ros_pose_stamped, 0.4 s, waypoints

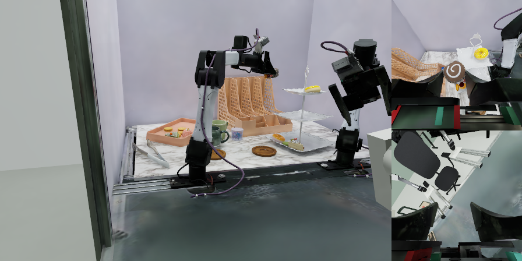R -282 -91 297, -76 56 -34, 65 61 -45, 88. L 342 -124 352, 7 -99 -12, -100 -7 -3, 55. Camera -875 492 478, 93 -19 -30, -20 -98 0
right_pose: {position: {x: -0.2824, y: -0.0907, z: 0.2974}, orientation: {x: -0.441, y: -0.688, z: -0.040, w: 0.575}}
right_gripper: {position: 0.0882}
left_pose: {position: {x: 0.3424, y: -0.1237, z: 0.3525}, orientation: {x: 0.540, y: -0.516, z: 0.492, w: 0.447}}
left_gripper: {position: 0.0546}

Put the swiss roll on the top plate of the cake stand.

right_pose: {position: {x: -0.2821, y: -0.0906, z: 0.2975}, orientation: {x: -0.441, y: -0.689, z: -0.039, w: 0.575}}
left_pose: {position: {x: 0.3148, y: -0.2097, z: 0.3412}, orientation: {x: 0.513, y: -0.551, z: 0.457, w: 0.474}}
left_gripper: {position: 0.0532}
